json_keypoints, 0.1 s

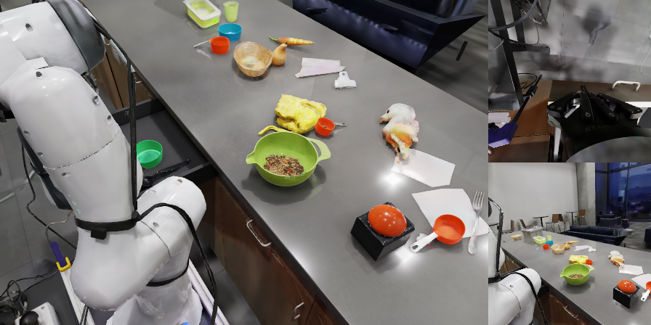R 19 444 -68, 11 16 -98, -7 99 15, 0. Camera -40 -346 787, 40 56 -72, 81 -58 0
{"arm": {"points": [6.7, 424.2, 49.6, 20.0, 433.8, -69.7, 18.6, 453.5, -66.6]}}

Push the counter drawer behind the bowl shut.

{"arm": {"points": [30.9, 433.4, 39.9, 56.7, 441.1, -77.5, 55.2, 460.9, -74.8]}}
